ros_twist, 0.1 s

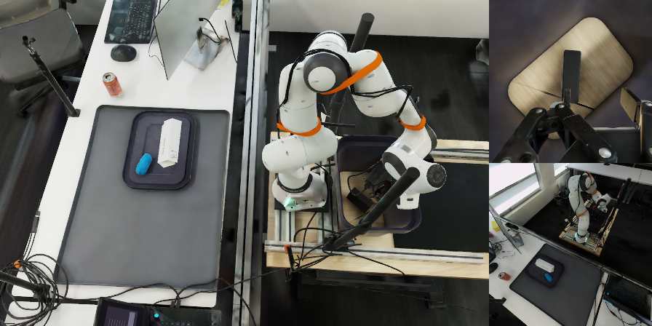R 24 319 155, -28 -18 -94, -78 61 12, 63. Camera 609 -148 1454, -45 -3 -89, -7 100 0

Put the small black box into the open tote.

twist: {linear: {x: -0.048, y: 0.018, z: 0.153}, angular: {x: 0.19, y: 0.23, z: 0.16}}
gripper: {position: 0.068}
